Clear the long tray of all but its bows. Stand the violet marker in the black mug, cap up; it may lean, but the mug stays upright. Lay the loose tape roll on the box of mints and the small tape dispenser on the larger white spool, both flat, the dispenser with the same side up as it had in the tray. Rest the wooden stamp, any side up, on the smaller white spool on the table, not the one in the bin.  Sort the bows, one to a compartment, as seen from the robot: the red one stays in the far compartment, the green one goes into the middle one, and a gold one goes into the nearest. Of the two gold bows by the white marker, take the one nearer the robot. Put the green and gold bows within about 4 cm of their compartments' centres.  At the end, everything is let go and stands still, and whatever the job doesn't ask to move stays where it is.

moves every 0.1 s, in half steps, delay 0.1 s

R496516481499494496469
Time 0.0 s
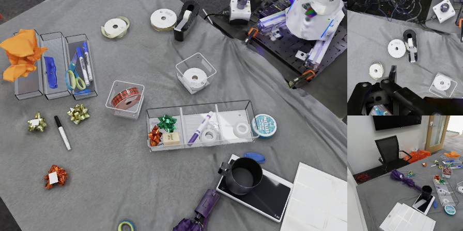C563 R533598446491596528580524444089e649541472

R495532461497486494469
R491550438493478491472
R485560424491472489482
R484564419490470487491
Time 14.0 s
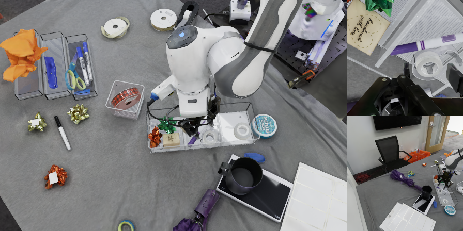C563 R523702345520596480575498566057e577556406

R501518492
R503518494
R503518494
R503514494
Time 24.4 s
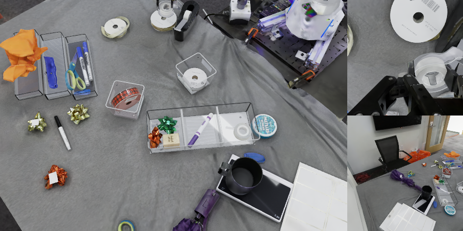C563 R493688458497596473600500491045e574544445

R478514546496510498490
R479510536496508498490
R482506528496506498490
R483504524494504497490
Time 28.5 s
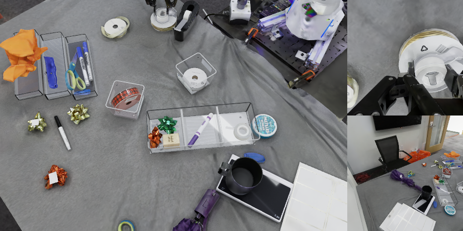C563 R489706468497595470599497483045e559557447

R496502500502502502509
R500502500500502502509
hold
hold
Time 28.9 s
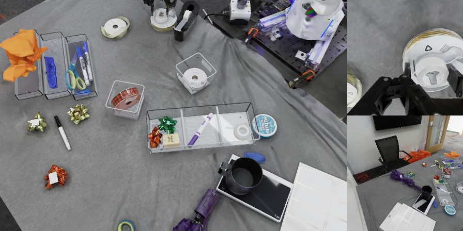C563 R488706468495595470598499482054e559557447

R504500500
R504500500
R504500499
R504500499
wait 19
R503476506
R504454513
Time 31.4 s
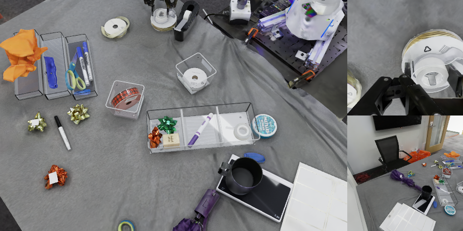C563 R488706468495595470598499482054e560556448

R510428515500500498475
R516408516500498496475
R529396481503504492478
R537390448505510491487
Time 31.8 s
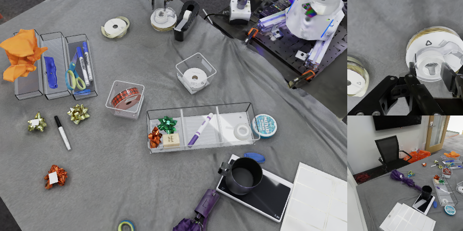C563 R487698470493595471598502483037e564552448

R542410419505512491500
R544430405505512491500
R544448409507512491500
R535468442509510493500
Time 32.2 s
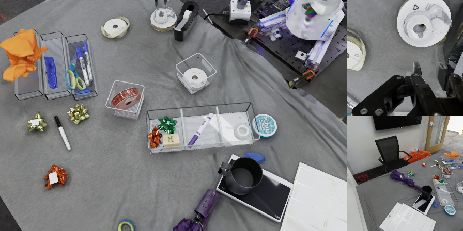C563 R490685458494596472598500479029e576544445

R533478446509510493500
R531484443509512493500
R530486433509512493500
R523488446509510495500
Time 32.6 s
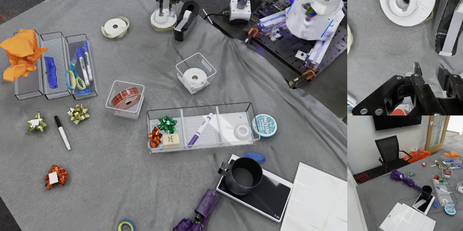C563 R495681446495596474597499475029e582540443

R522490440508510497500
R520492434508510497500
R523494424508510497500
R520496440508510497500
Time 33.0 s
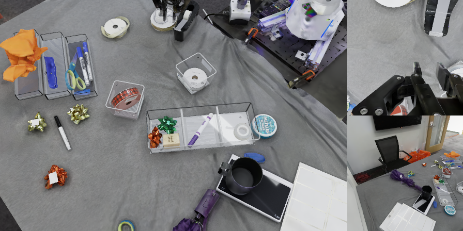C563 R498680434495597477596498471029e587538441

R518496438508510497500
R518496436508512497500
R519496426510512497500
R516498439508510497500
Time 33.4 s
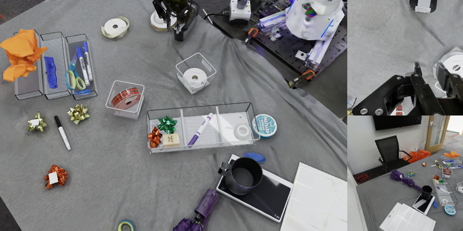C563 R501680422495598479595498468029e589537438

R516498435508510497500
R516498433508510497500
R518498424510512497500
R514498439508510499500
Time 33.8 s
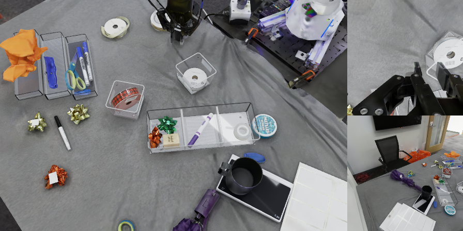C563 R504680411495598482594498465029e591537436

R514500435508510499500
R514500433508512499500
R515500425508512499500
R512500439508510499500
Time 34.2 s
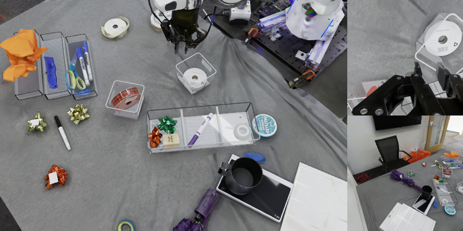C563 R507680399495599484592499461029e592537433

R510502435508510499500
R509502431510512499500
R508502420510514499500
R502504434508512499500
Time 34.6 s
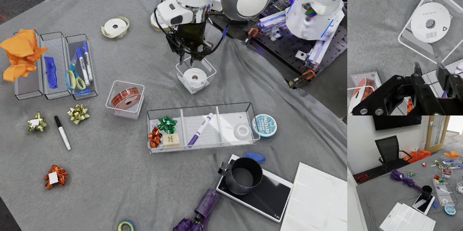C563 R511679388495599486591499458029e593537431

R501508430508512499500
R499514429510512499500
R498518419512512499500
R496520433510510499500
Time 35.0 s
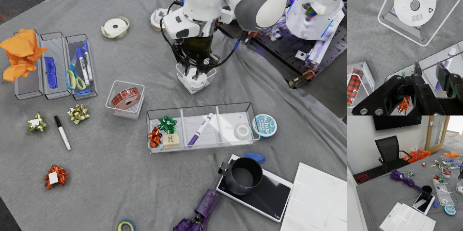C563 R515678377494599488589500455029e594537428

R497528429510510497500
R495534429512512498500
R496540419514514498500
R494538433512512498500
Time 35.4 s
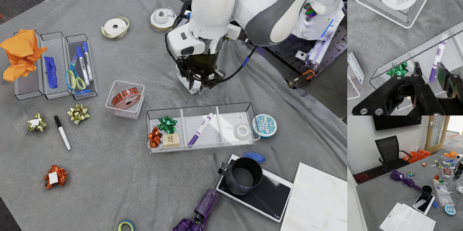C563 R517680366494599489587500451029e593539422

R496544433512510498500
R495548441512510498500
R493548443514510498500
R492548447512510498500
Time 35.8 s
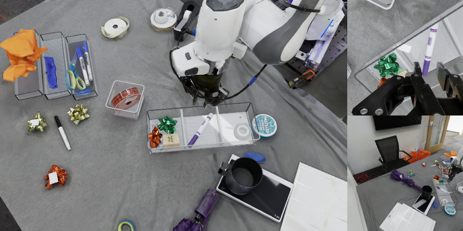C563 R519684356494599491586501449029e592542416

R491542459512510499500
R490540469512508499500
R487536476512508499500
R486532480510508499500
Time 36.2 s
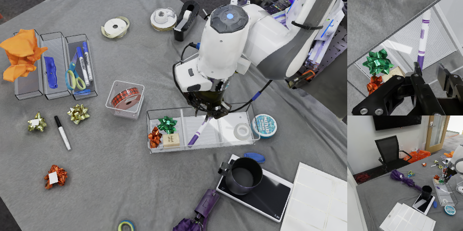C563 R521687350494600493584502447029e590545411

R486532484510506499500
R486530486510506499500
R488530486510506499500
R488530484510506499500
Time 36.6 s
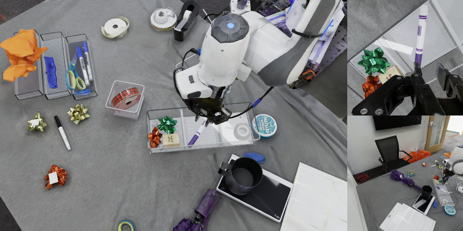C563 R521689347494600494584502445029e590547408

R489528489510506499500
R487524492510504499500
R486520498510504499500
R486518500510504499500
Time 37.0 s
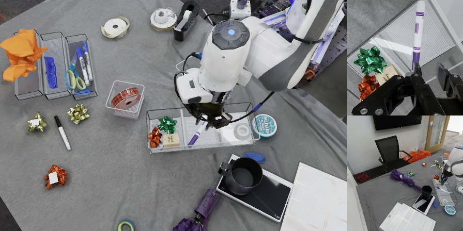C563 R521690345493600494583502445029e589548407

R486518502510504499500
R488518502510504499500
R488516502508504499500
R490512503506502499500
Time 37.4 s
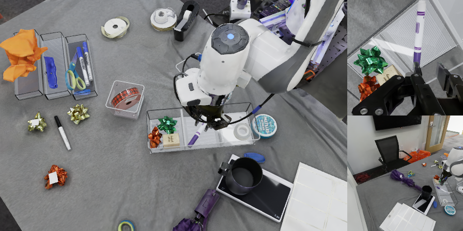C563 R520692345494600497583504444029e589549406

R492506503
R496500501
hold
R504496500
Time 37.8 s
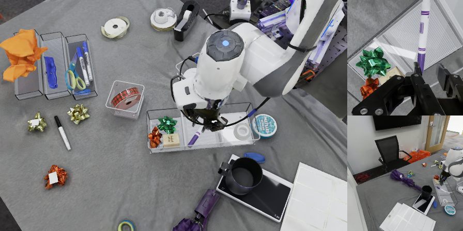C563 R519693345494600499582504444029e588550404

R506496501
R506496503
R504496502
R503496504
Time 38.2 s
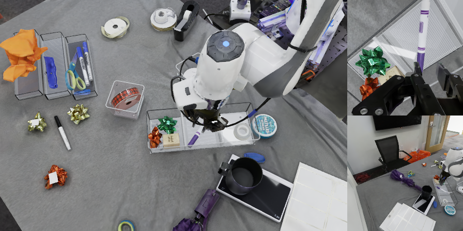C563 R519693345494600499583504444029e588550404

R503496504
R503496504
R504496502
R504496502
R504496502
R504496502
R504498502
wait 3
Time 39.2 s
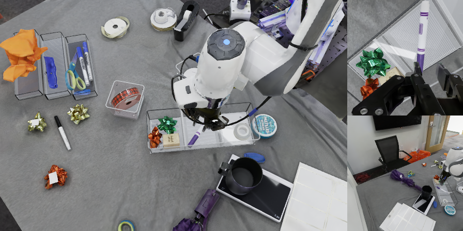C563 R520693346494600499583504444029e588550404

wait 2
R495522495
R491544493500500502500
R489562493
R487574490
R486564486
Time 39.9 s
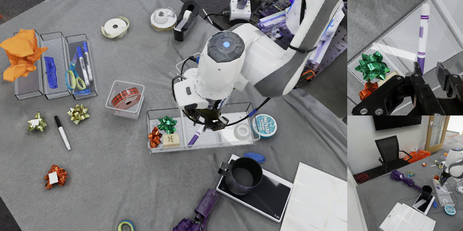C563 R520697347494600500583505444029e587552403

R484560484
R482554482
R480550479
R482546482494502501500
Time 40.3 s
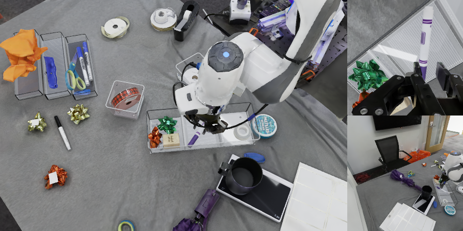C563 R520702347494600501583506444029e585554400

R482544482494502501500
R482540482494502501500
R484540482
R484538482
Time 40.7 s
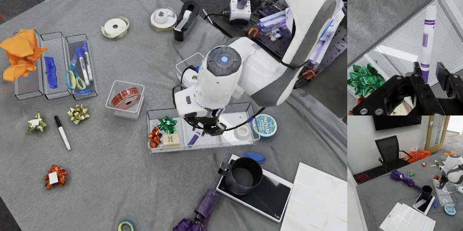C563 R520706348493600501583506444029e584557399

R486540482
R486534482
R486528482
R486524482
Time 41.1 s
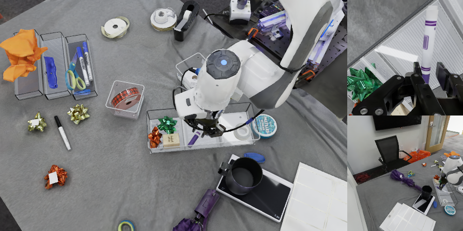C563 R520708348493600501583506444029e583558398

R484520482
R486518486
R489514491
R495508495500500500471
